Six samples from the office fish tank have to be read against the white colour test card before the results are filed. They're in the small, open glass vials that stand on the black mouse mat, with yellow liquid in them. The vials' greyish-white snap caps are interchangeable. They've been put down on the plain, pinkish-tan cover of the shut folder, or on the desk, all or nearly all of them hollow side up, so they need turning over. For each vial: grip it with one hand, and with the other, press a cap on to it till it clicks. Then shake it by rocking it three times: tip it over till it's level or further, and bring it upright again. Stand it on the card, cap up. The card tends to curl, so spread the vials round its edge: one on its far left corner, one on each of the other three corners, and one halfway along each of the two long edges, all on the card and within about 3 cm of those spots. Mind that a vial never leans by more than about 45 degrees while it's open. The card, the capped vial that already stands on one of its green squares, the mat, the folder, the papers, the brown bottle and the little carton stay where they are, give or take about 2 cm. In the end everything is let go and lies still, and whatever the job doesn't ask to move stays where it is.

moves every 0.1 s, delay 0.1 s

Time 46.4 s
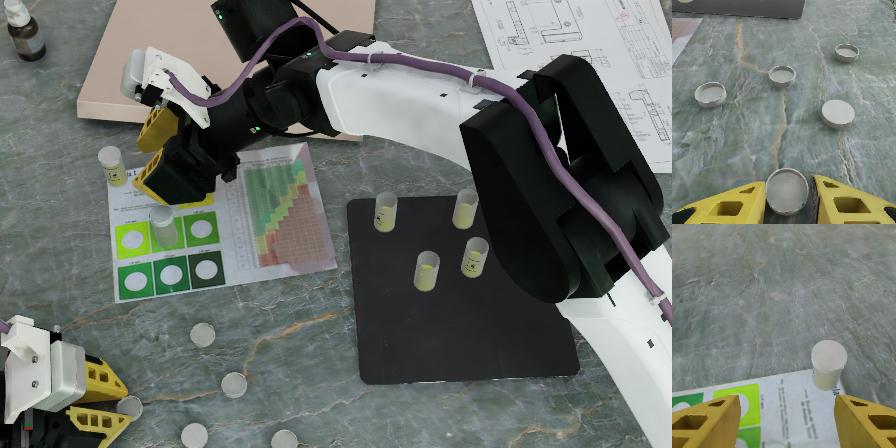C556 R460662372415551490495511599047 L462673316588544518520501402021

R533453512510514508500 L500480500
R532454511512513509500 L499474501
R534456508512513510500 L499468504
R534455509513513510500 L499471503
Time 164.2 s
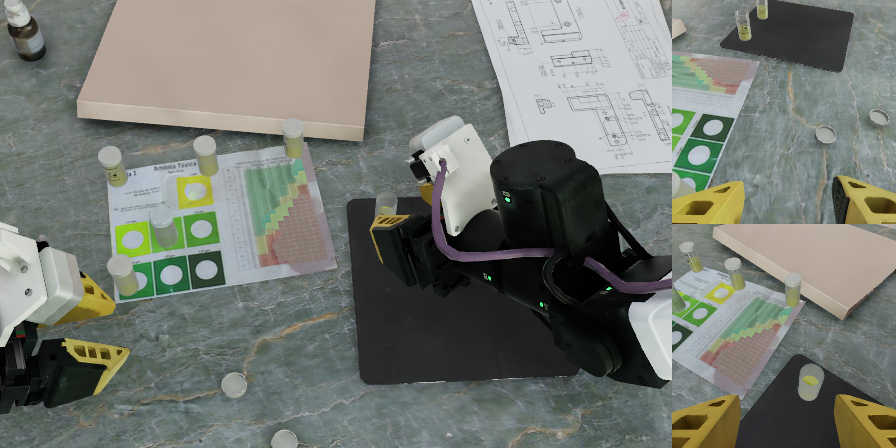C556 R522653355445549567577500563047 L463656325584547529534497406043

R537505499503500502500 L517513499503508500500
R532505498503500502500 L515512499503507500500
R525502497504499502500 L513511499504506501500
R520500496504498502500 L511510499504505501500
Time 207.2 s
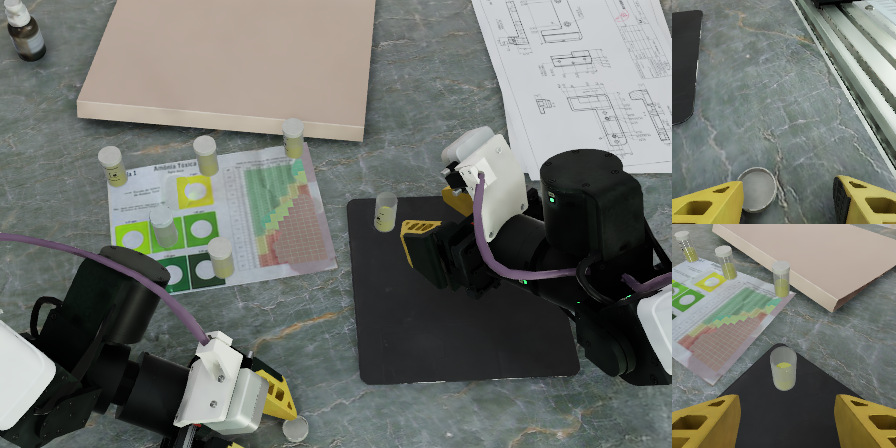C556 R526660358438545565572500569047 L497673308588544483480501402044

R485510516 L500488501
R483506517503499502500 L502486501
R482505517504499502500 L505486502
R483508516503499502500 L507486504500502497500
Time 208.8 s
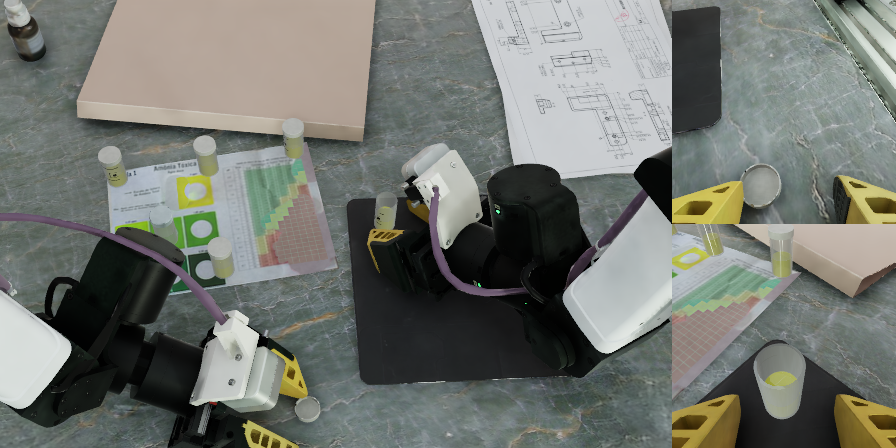C556 R520673365437545564571499570047 L500674313588546485482503402044

R495503503 L498503493497501500500
R495504503 L498503494497501500500
R495505502 L498503494497501500500
R496504502 L498503494497501500500
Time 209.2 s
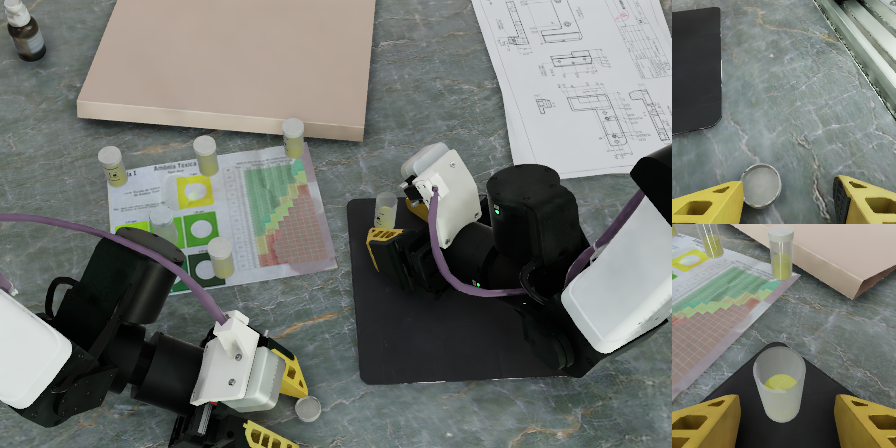C556 R519673365437544564571499570047 L500674313588546485482503402044

R497502501 L498503494497501500500
R499500502 L498503494497501500500
L498503494497501500500
L498503494497501500500
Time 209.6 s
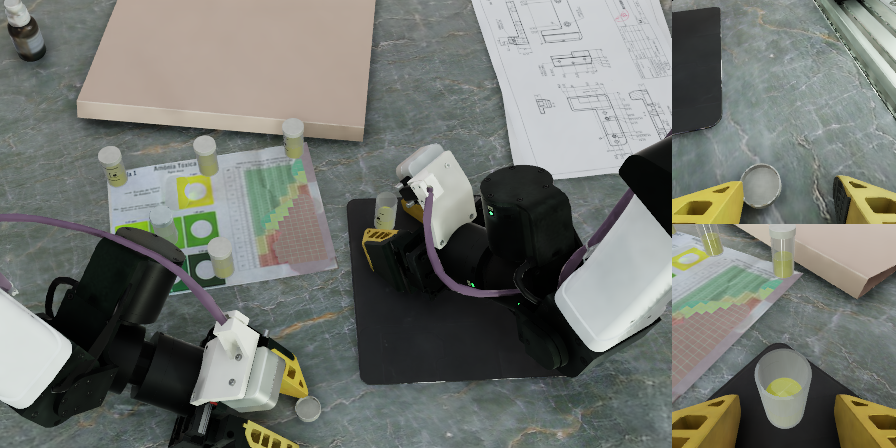C556 R519674365437544564571500570047 L500674313588546485482503402044

L498503493497501500500
L498503493497501500500
L498503494497501500500
L498498495497501500500
L498493496497501500500
L498487495497501500500
L499482495497502500500
L500478494497502499500
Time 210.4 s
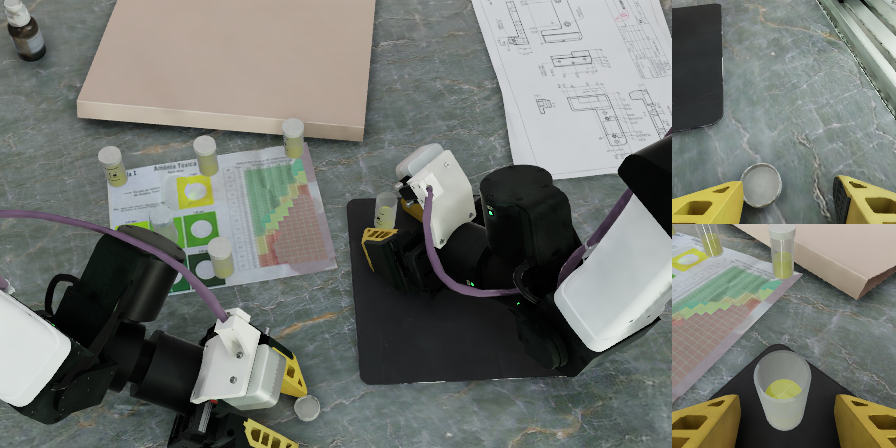C556 R518674365437544564571500570047 L499673313587548486483501401044

L502473494498503496500
L504471495499504494500
L508468498500505491500
L512469502501505489500
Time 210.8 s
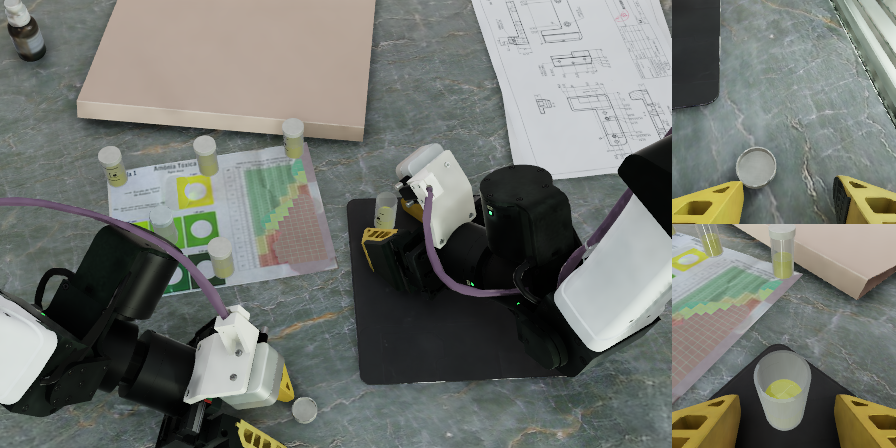C556 R518674365437544564571500570047 L497673312583554486486495401044

L515470505502504488500
L515471505502504487500
L515472506502504487500
L516472508502504486500
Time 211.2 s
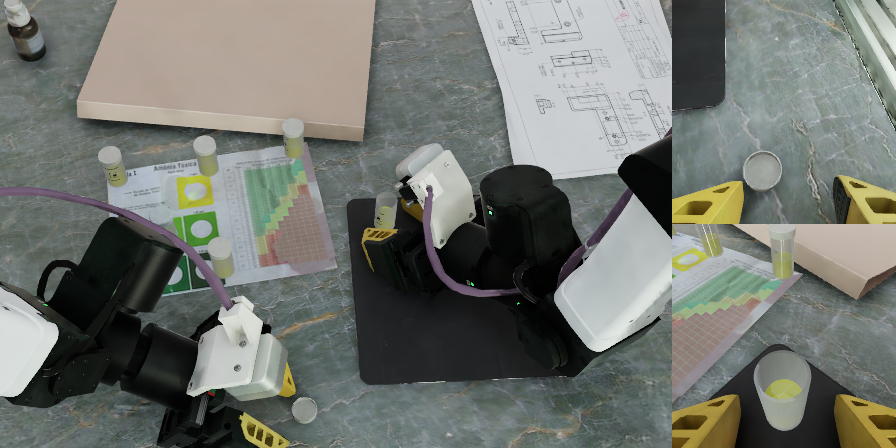C556 R518674365437544564571500570047 L497673313583555486488494401044

L516473507502504486500
L515474505503504486500
L514472504504505486500
L514472504505505486500
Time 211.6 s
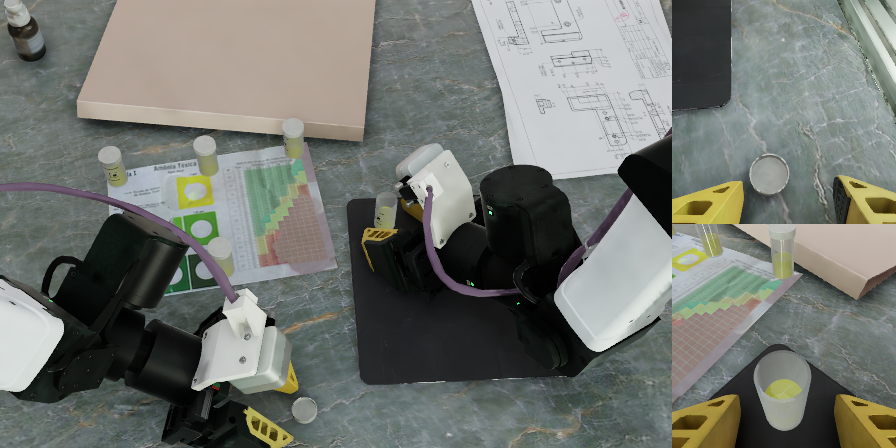C556 R518674365437544564571500570047 L498673314583554486489491401044

L514472503505506486500
L513472503505506486500
L513473502505506487500
L511476500503506488500
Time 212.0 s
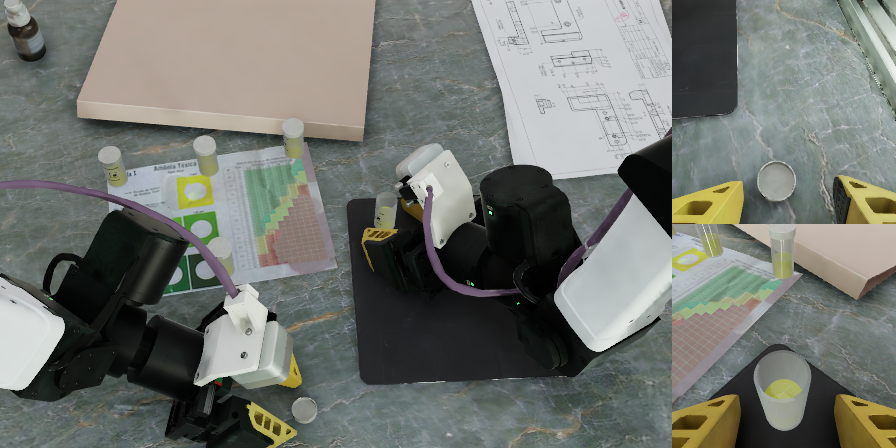C556 R518674365437544564571500570047 L499672315584553487490493401044

L508480498502505490500
L505485497501504492500
L503489497501503495500
L501494497500502497500
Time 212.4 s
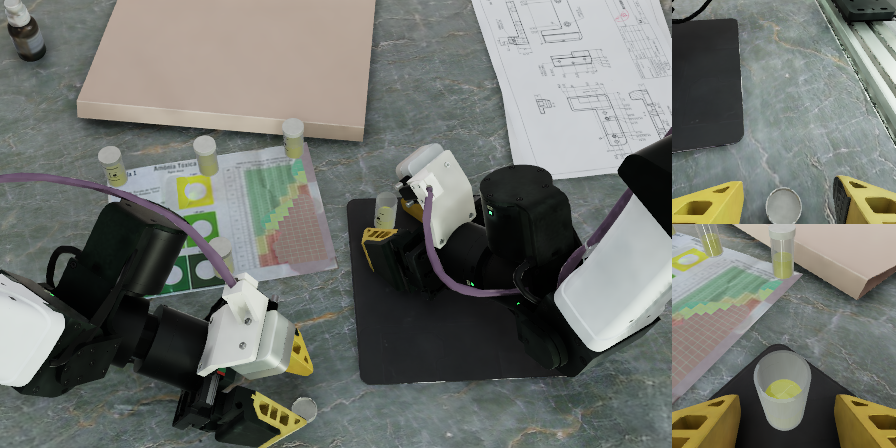C556 R518674365437544564571500570047 L501667316587546486486497401044

L500498497
L499501498
L499502499
L499502499
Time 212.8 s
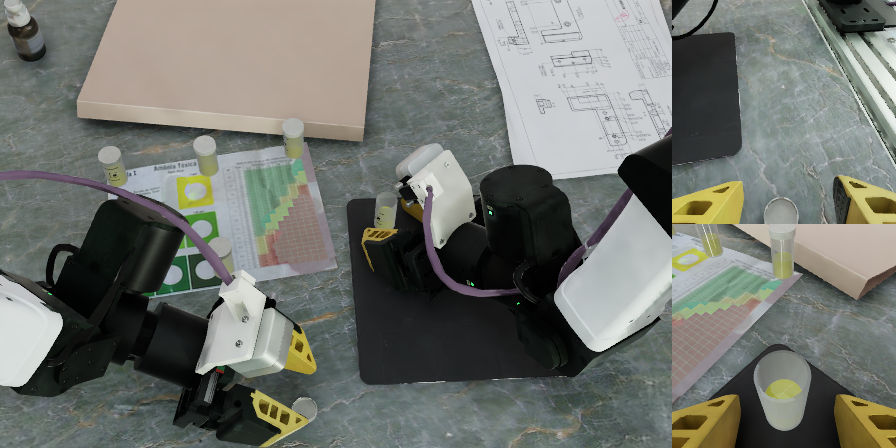C556 R518674365437544564571500570047 L502665315588544484484497401044

L499502500
L499502500
L499502500
L499502499
L499502500
L499502500
L498506500
L497510501501500501500
L497514501
L496518500
L497521498
L497521497
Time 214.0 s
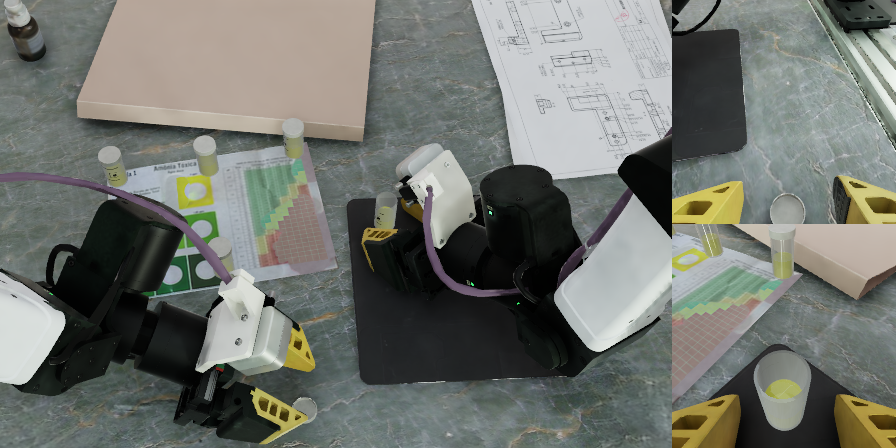C556 R518674365437544564571500570047 L501667316589544485485497401044

L498516497
L498515497
L498515497
L497515496
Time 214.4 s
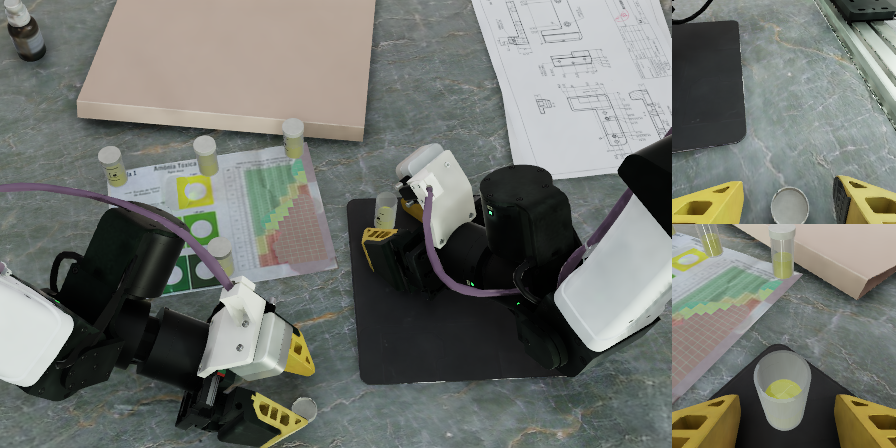C556 R518674365437544564571500570047 L501669317589544485485498401044

L497515495
L497514496
L497516495
L497516495
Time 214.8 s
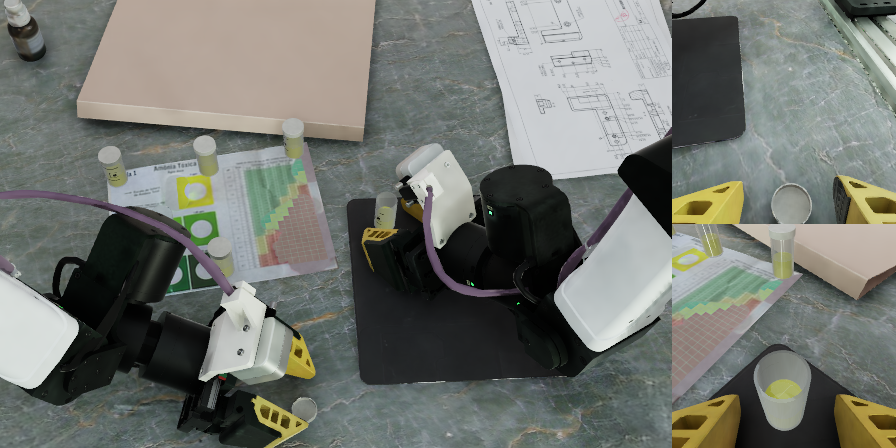C556 R518674365437544564571500570047 L501671317589544485485498401044

L497514495
L497511496
L497510495
L497510495
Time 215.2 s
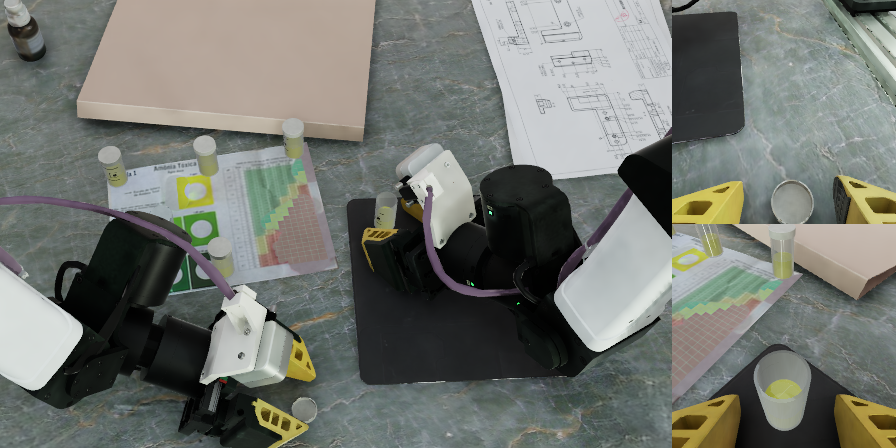C556 R518674365437544564571500570047 L501672317589544486485498401044

L496510495
L496511494
L497509495
L498505497
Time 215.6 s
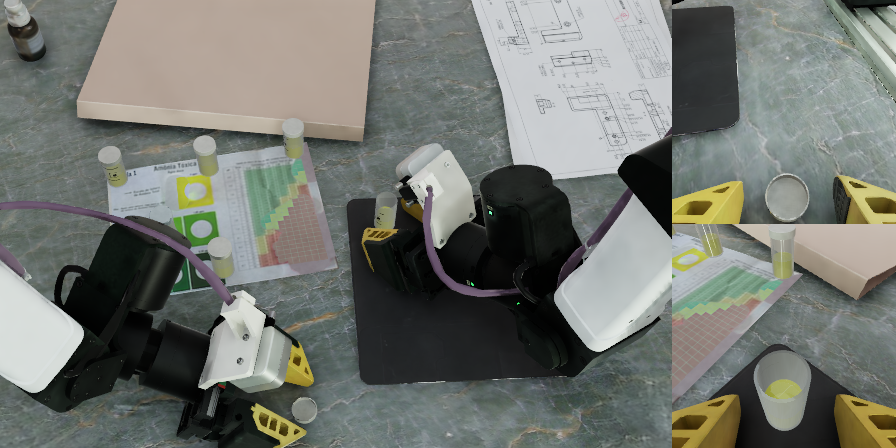C556 R518674365437544564571500570047 L501674316588545485484497401044

hold
hold
hold
R499500499499500499484 L500500500499499501493
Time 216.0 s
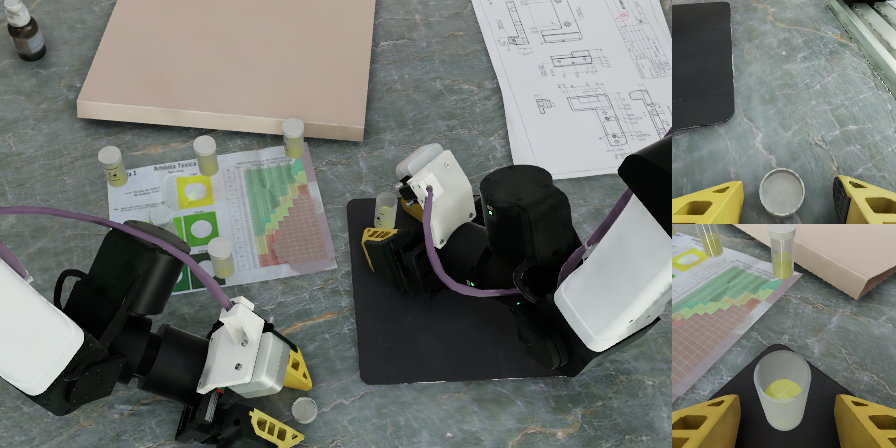C556 R518674365437544564571500570047 L501675315588545485484498401044

R498500498499500499484 L500499500499499501493
R499500498499500499483 L500499500499499501489
R499499499500500500491 L500499500499499501492
R498499499
